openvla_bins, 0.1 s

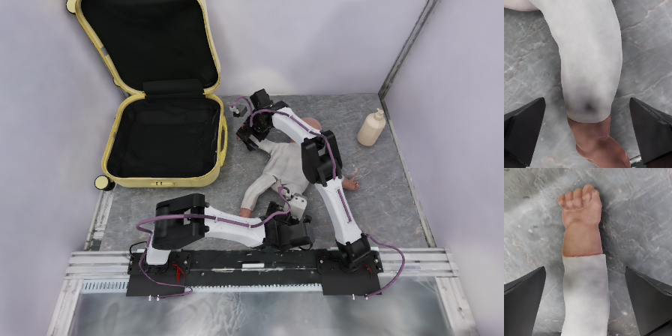R 10 -115 1122, -44 22 87, 50 -75 44, 87. L 119 188 938, 31 -28 91, 91 35 -20, 87. Camera 937, -1 -50 -86

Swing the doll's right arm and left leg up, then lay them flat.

128 128 128 128 128 128 243 128 128 128 128 128 128 243
